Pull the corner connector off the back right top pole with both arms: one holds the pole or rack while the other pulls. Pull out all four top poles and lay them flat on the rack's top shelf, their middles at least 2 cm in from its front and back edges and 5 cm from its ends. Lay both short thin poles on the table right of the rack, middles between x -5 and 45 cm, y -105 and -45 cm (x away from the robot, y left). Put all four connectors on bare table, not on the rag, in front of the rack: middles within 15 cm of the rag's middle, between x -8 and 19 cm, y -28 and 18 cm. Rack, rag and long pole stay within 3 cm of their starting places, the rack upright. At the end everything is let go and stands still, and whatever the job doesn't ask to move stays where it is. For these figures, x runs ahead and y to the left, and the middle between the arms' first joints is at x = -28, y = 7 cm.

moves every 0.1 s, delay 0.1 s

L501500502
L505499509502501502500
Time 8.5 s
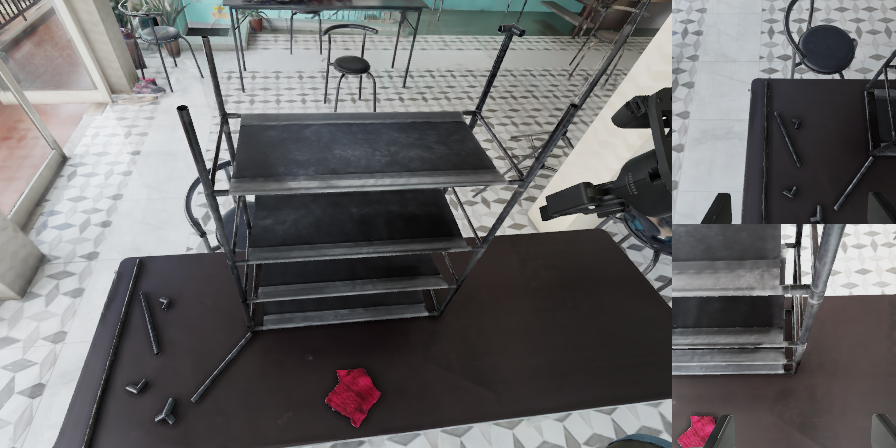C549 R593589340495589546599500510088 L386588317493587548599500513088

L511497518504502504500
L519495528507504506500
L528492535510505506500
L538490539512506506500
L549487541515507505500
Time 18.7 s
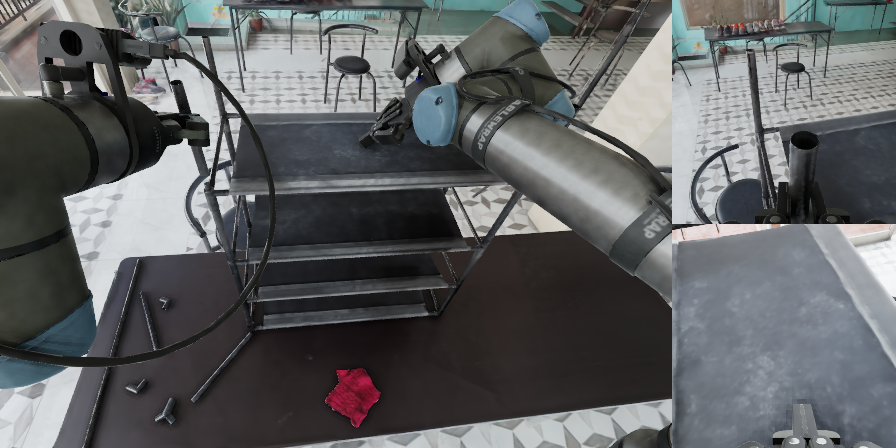C549 R519598394433574511515499599000 L454567358511544589599497489014

R500503500 L509506507487485488490
R500503500 L510506508487486488490
R500503500 L509506507488486488490
R500503500 L509506508487486487490
R500503500 L509506507487486488490
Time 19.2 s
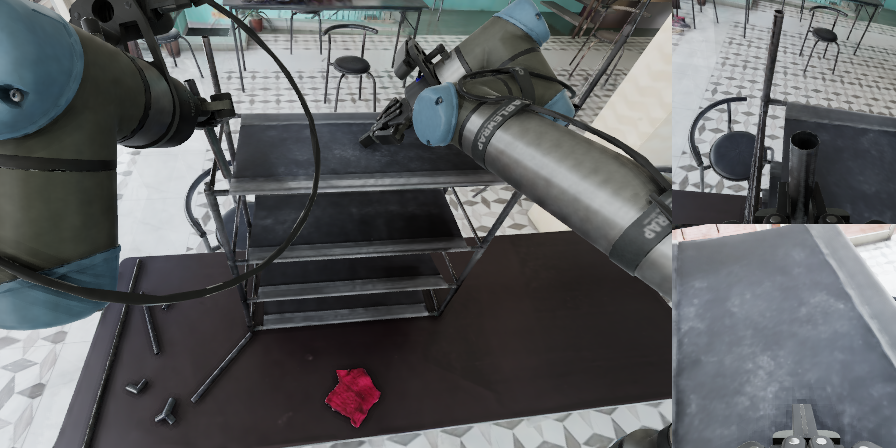C549 R519598394433574511515499599000 L458569361502560580597478514014

R500503500 L509506507487486487490
R500503500 L509507507488486488490
R500503500 L509507507488485488490
R500503500 L510508507487486488490
R500503500 L510508507487486488490
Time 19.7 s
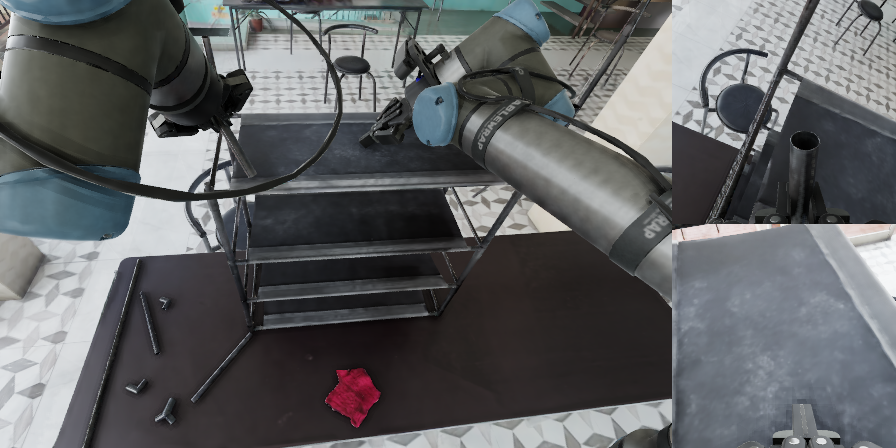C549 R519598394433574511515499599000 L463571364499575567585465540014

R500503500 L510508507487486487490
R500503500 L509508508488486488490
R500503500 L510508507488486487490
R500503500 L510509507487486488490
R500503500 L509509507487486487490
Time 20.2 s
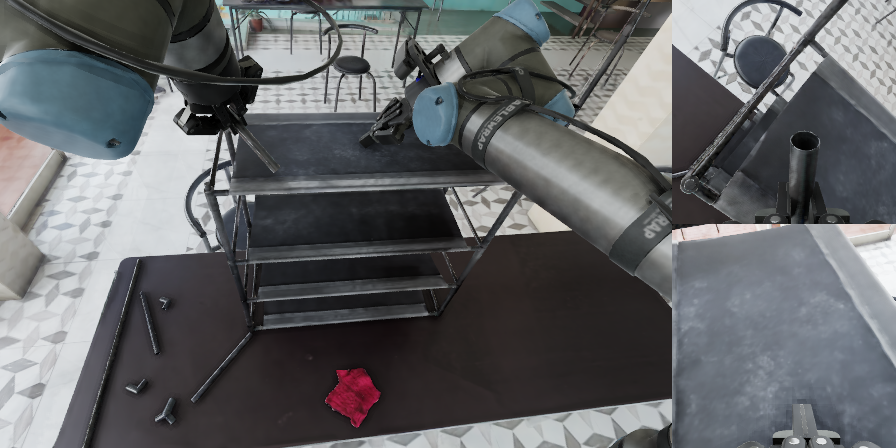C549 R519598394433574511515499599000 L467574367502586551566461564014

R500503500 L509510508487486488490
R500503500 L509510508488486487490
R500503500 L510510507487486488490
R501503500 L510510507487486487490
R500503500 L510511507487486488490
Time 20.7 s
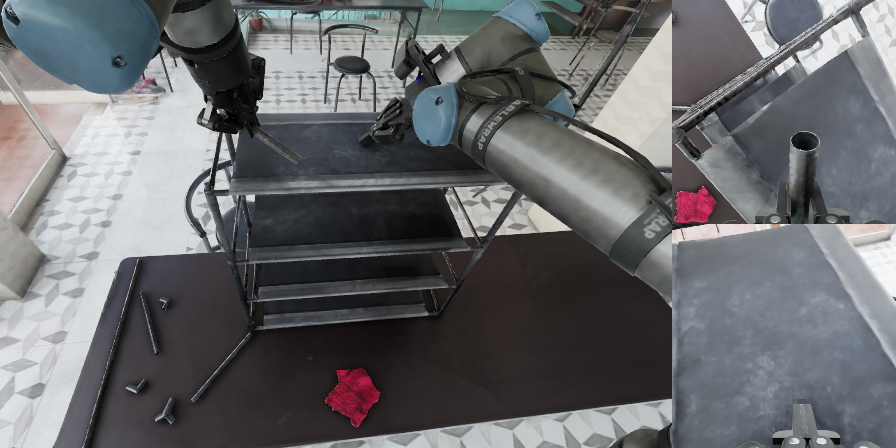C549 R519598394433574511515499599000 L472578370510593534542465583014

R500503500 L509511508487485488490
R500503500 L509511507487486488490
R500503500 L509511508487486487490
R500503500 L510511507488486487490
R500503500 L510511508487485488490
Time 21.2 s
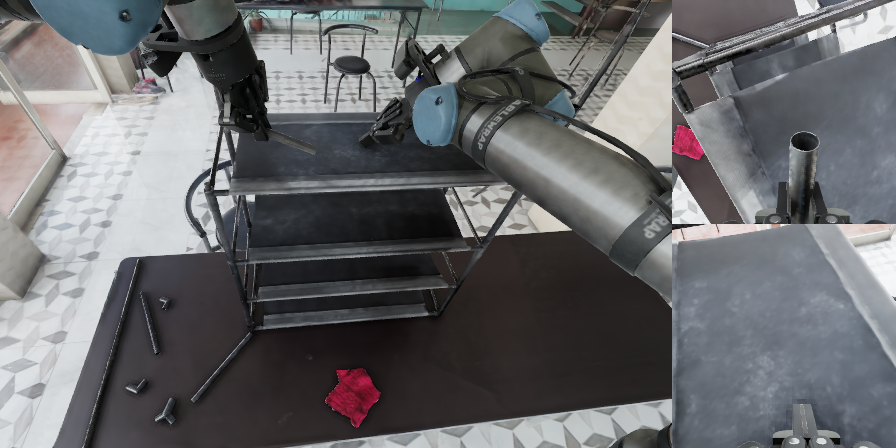C549 R519598394433574511515499599000 L476582373523595519517477596014

R500503500 L510512507488486489490
R501503500 L509513507488487489490
R500503500 L507514506490490490490
R500503500 L506516505491491491490
R500503500 L505516504494493494490
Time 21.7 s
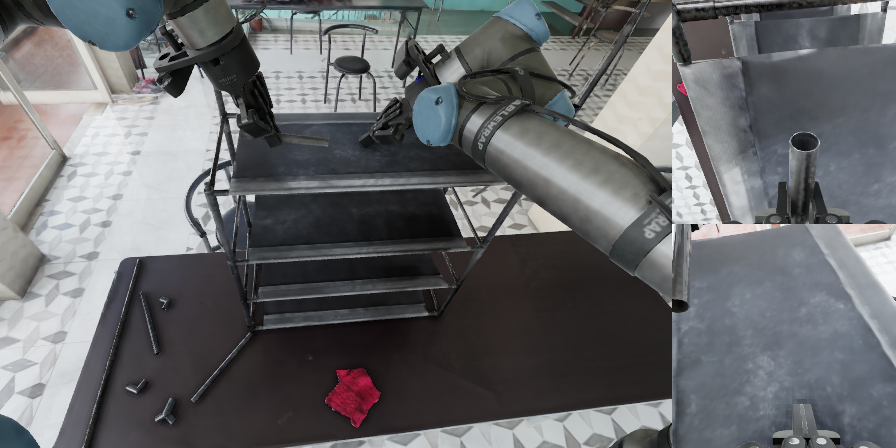C549 R519598394433574511515499599000 L480587376537593508495494600014

R500503500 L504517503495494495490
R500503500 L502518502497497497490
R500503500 L501518502498498498490
R501503500 L500518501
R500503500 L500516500
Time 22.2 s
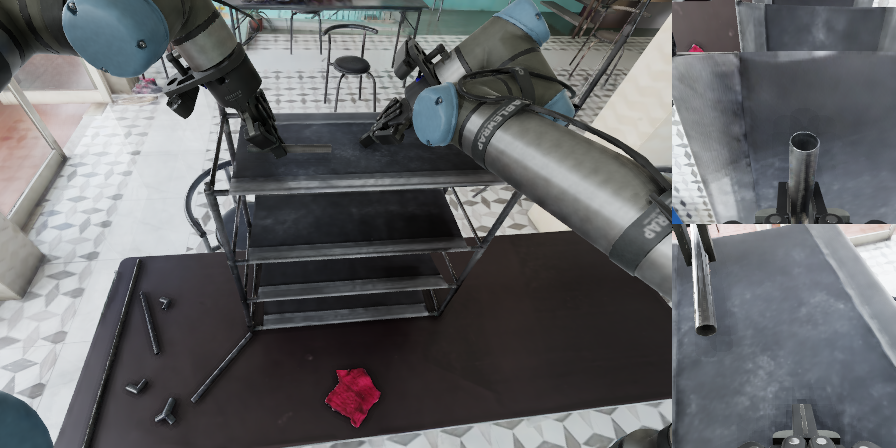C549 R519598394433574511515499599000 L482594377542591506488500599014

R500503500 L500513499
R500503500 L500508500
R500503500 L500503500499500500518
R500503500 L500501500499500500518
R500503500 L500501500499500500518
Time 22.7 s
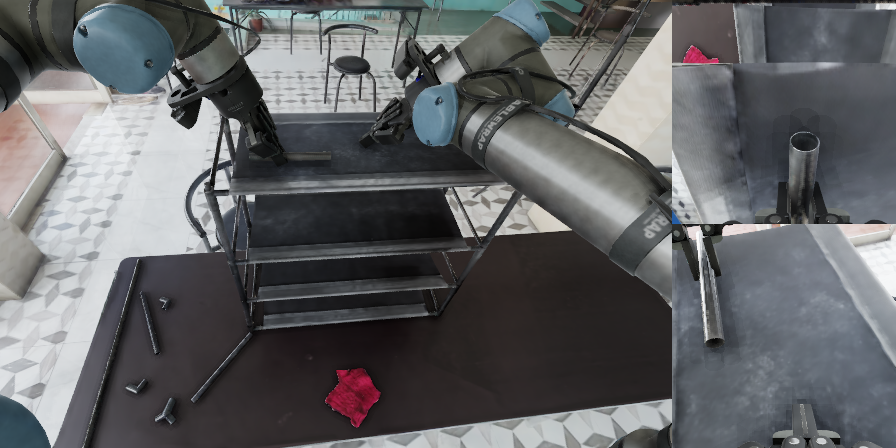C549 R519598394433574511515499599000 L482598377542591505488500599019

R500503500 L500501500500500500510
R500503500 L500495500
R500503500 L500489500
R500503500 L500483500
R500503500 L500484500
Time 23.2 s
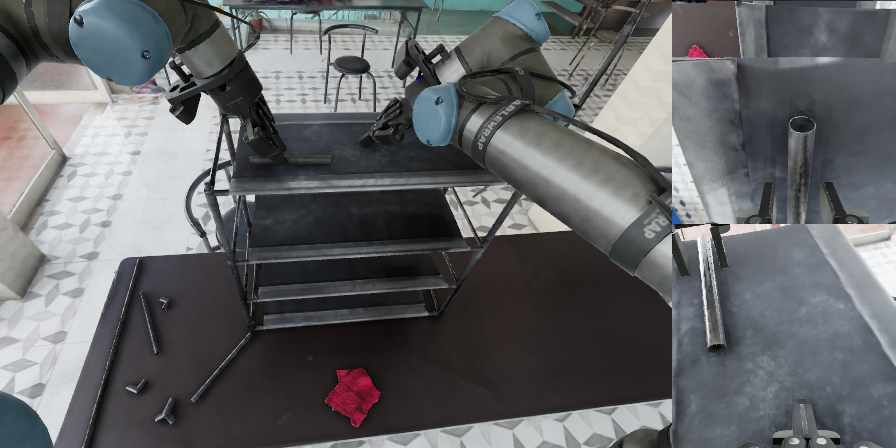C549 R519598394433574511515499599000 L482595377542591505488500599033

R500503500 L500484500
R500503500 L500484500
R500503500 L500484500
R500503500 L500484500
R500503500 L500490500
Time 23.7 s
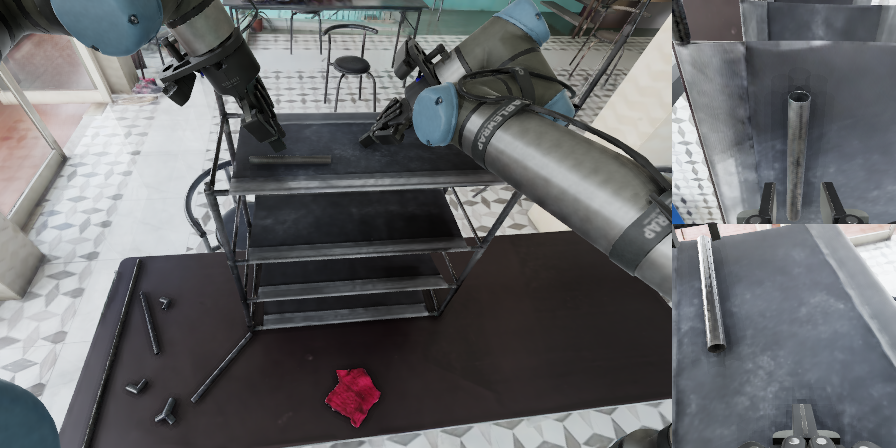C549 R519598394433574511515499599000 L482588377542591505488500599033

R500503500 L500496500
R500503500
R500503500
R500503500
R500503500
R501503500
R500503500
R500503500
R500503500
R501503500
R500503500
R500503500
R500503500 L499501502501501501500
R500503500 L496504506505504503500
R500503500 L492508512510508507500
R500503500 L489510517515513511500
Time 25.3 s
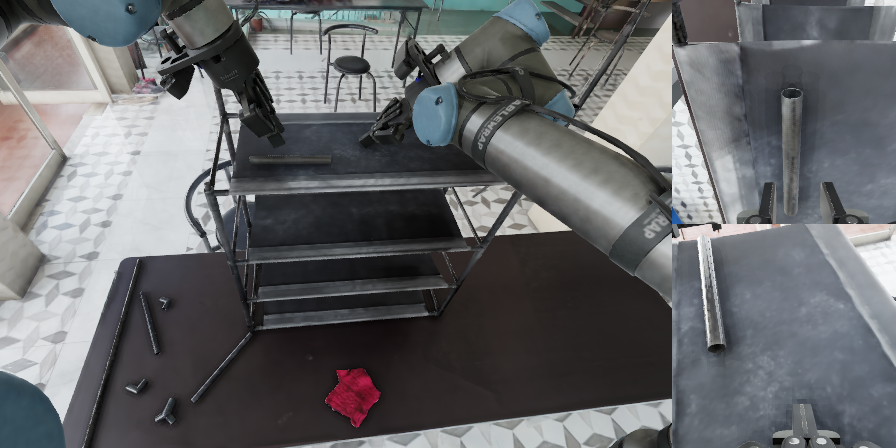C549 R519598394433574511515499599000 L481587378540591507490497599033

R500503500 L485510522519517515500
R500503500 L482509528522520519500
R500503500 L479507532524522522500
R500503500 L478503535525524526500
R500503500 L476498535525524528500
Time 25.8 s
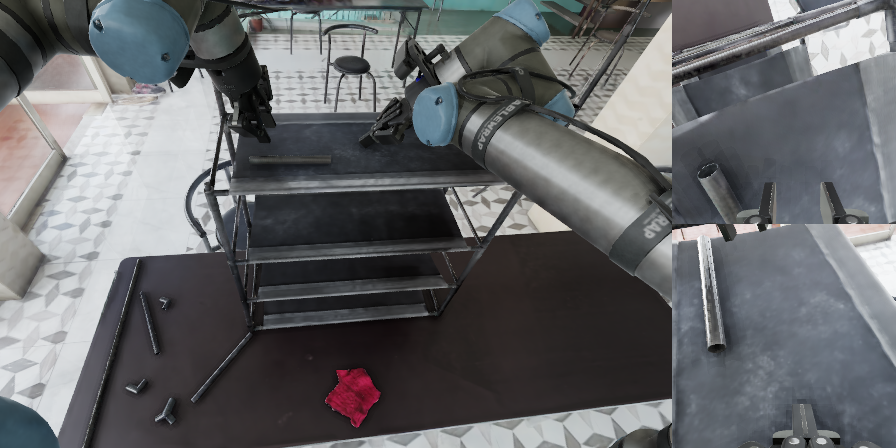C549 R519598394433574511515499599000 L473592390520594528523468592033

R500503500 L475491535525524531500
R501503500 L475485532524522532500
R500503500 L476479528523520534500
R500503500 L477474522521517534500
R500503500 L477471516519514533500
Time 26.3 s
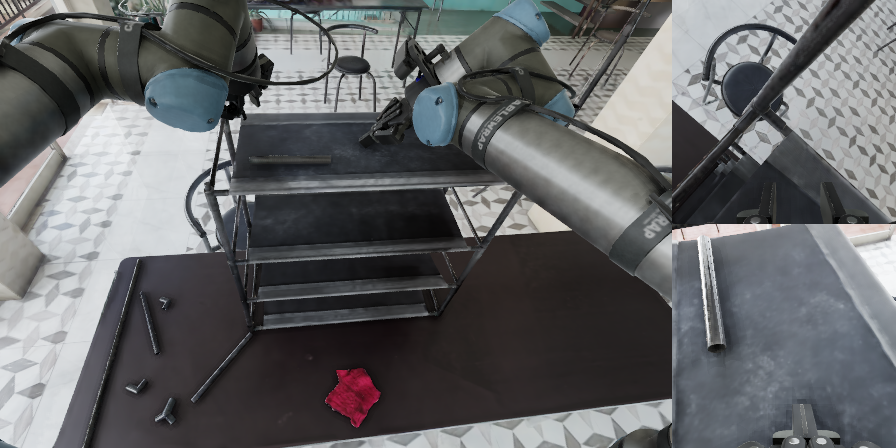C549 R519598394433574511515499599000 L462588405491580559569462561033

R500503500 L478469509516511532500
R500503500 L480469503514507529500
R500503500 L483470498512505527500
R500503500 L485474495510503522500
R500503500 L488478493507502519500
